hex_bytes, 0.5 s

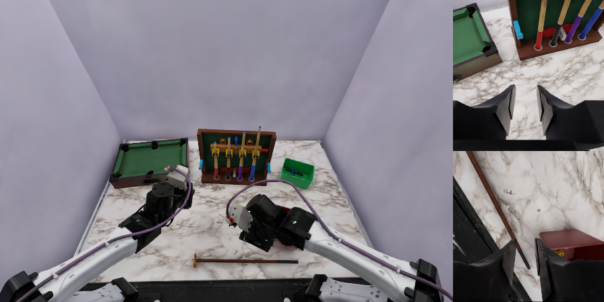R 107 712 262, -39 89 25, 32 -12 94, 31. L -138 657 420, 30 32 90, 95 0 -32, 31. Camera 840, 1 73 68, 100 -1 0

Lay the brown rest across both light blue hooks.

81F67F90090163D65DA4688B5A55897917E07C0A4F
